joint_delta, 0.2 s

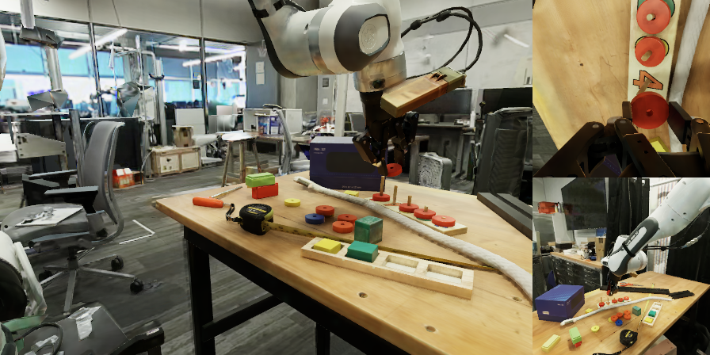R joints 17 16 -13 -120 8 159 -73, 674 46 98, 40 2 -92, -87 33 -37, 35. Camera 58 -288 220, 64 74 -21, 75 -66 -1

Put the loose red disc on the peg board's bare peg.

R489508514482526554482465
